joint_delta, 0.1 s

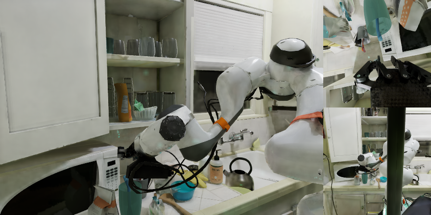R joints -95 49 95 -145 -129 113 126, 593 -105 253, 72 -50 -48, 64 74 20, 45. Camera 167 555 523, 39 -91 -10, -92 -40 -1

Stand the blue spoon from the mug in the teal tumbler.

R501492501500504502502499
